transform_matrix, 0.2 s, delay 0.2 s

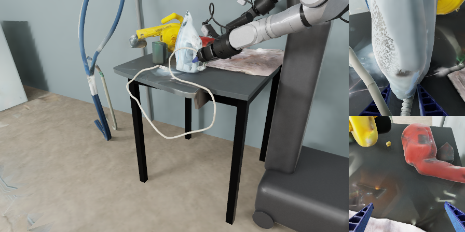R 334 -212 126, 79 13 -60, 15 -99 -2, 103. L 327 196 60, 85 -31 -43, -34 -94 0, 40. Camera -182 1142 357, 49 -73 -47, -84 -55 -3
right matrix: 0.594 0.145 0.791 0.334 0.069 -0.989 0.130 -0.212 0.802 -0.022 -0.597 0.126; gripper: 0.103
left matrix: 0.402 -0.344 0.848 0.327 -0.146 -0.939 -0.312 0.196 0.904 0.001 -0.428 0.060; gripper: 0.040

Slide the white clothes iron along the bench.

left matrix: 0.401 -0.345 0.849 0.332 -0.147 -0.939 -0.312 0.193 0.904 0.001 -0.427 0.062; gripper: 0.000
